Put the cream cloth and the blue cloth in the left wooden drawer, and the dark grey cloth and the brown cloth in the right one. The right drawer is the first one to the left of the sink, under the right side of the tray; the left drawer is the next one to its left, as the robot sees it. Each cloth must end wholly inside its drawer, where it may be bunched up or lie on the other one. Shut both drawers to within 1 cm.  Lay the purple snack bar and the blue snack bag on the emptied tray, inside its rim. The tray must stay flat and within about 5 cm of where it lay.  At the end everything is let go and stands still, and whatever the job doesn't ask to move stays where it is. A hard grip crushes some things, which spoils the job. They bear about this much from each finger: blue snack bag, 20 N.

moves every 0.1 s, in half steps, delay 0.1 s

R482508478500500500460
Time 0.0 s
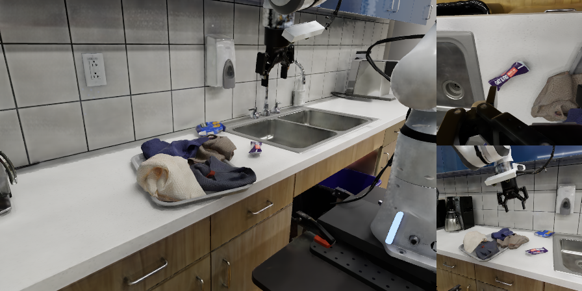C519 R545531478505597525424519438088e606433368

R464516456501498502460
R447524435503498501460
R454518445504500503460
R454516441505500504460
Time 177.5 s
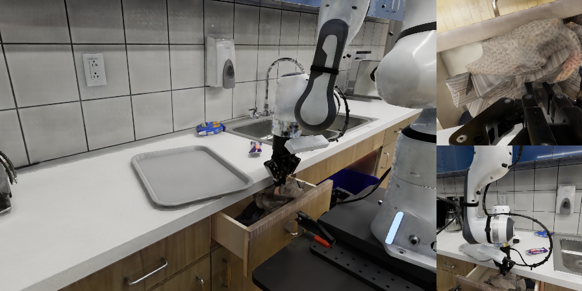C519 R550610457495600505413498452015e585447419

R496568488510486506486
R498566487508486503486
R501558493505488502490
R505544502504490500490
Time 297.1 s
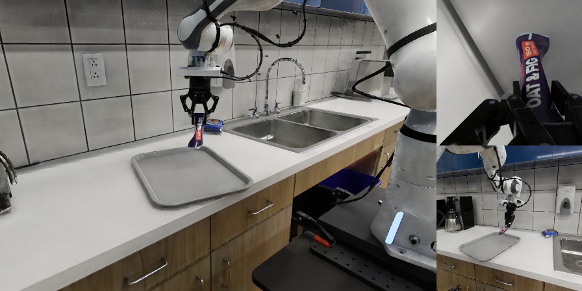C519 R484567497497598481400498506040e560461424

R512500584549474504490
R511500582548472502490
R509498583548472502490
R507498584548472502490
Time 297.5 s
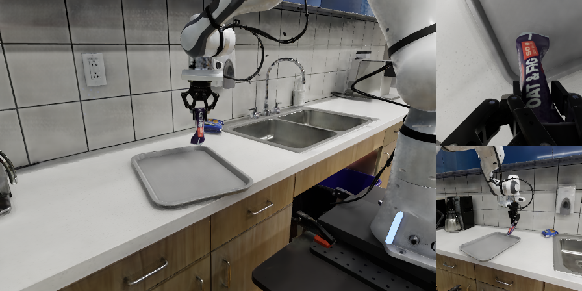C519 R484566512496600507400496495040e560459422

R507498584548472502490
R504500583548472502490
R502502582547472500490
R496504585544474502490
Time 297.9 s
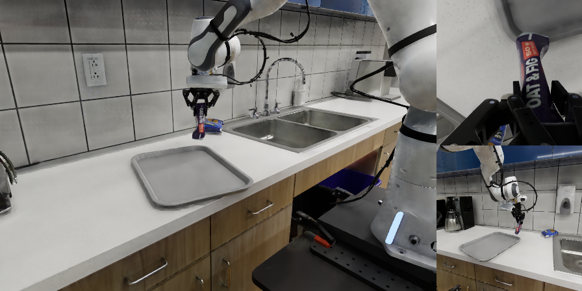C519 R484564526491594532401497483040e559459421

R490508590543476505490
R489514580534480505490
R487518583532480506490
R481518591530480507490
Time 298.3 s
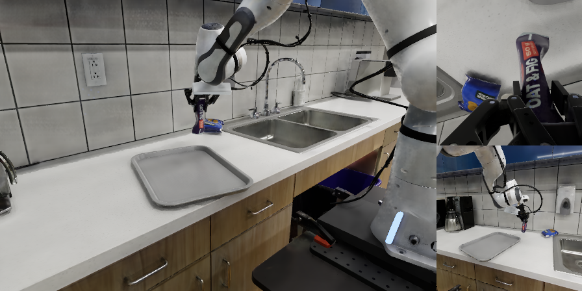C519 R483563537484586549404497473040e558462423

R476514593530480507490
R473514604533480508490
R469514610536480509490
R470516608536480509490
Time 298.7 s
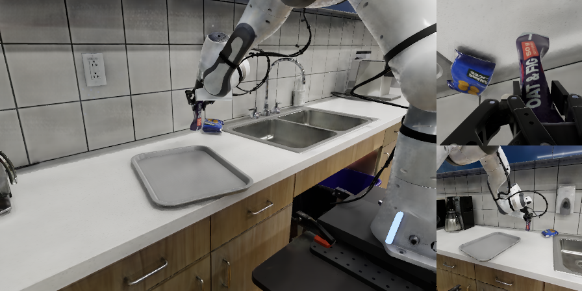C519 R481563547477578558406496467040e556467426

R467518611536480509490
R465518612536478509490
R465516608535480507490
R473516583527484504490
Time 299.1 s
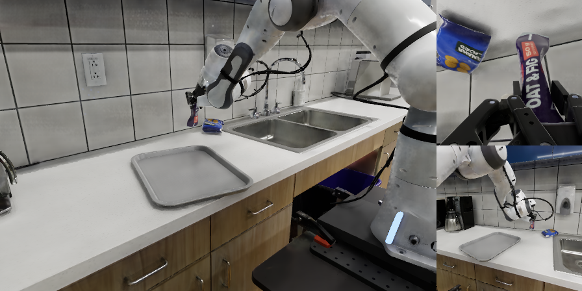C519 R477564562466565568409496459040e554479434

R472514573524486503490
R472510564524486503490
R473506561522486504490
R480508553520488503490
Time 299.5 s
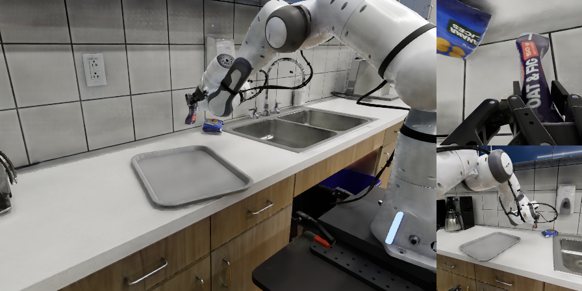C519 R475565570461557572411497455040e554490439

R484510547517488502490
R485510541517490502490
R486508539514490502490
R487508536514490502490
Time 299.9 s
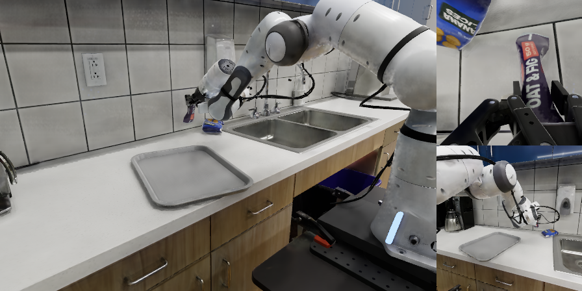C519 R473565575459553574412497453040e555497442

R488508533514490502490
R491508534514492502490
R494510528513492500490
R495510521511492499490
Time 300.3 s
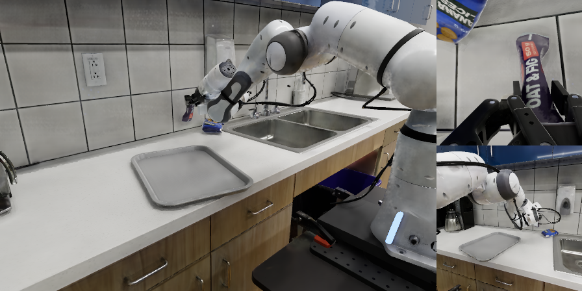C519 R472565579456549575413498451040e556504444

R497510515509494500490
R497508513508494498490
R498506510506494499490
R497508508506496499490
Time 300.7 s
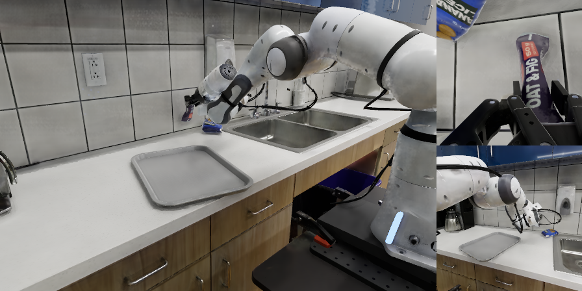C519 R471565580455548576414498450040e557507445

R502508508506496499490
R501506506
hold
hold
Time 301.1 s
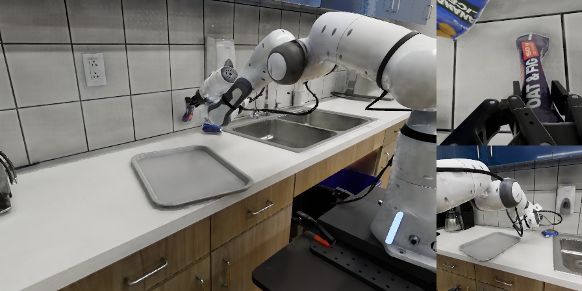C519 R472567581454546576415500448040e558510446

R497496499
R496496497
hold
hold
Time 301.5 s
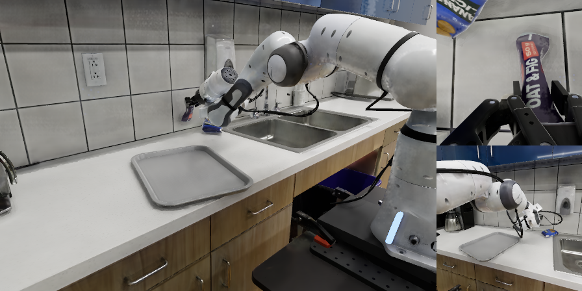C519 R471566581453545576415501448040e558511446

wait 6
R504502498
R504502500
R504500500
hold
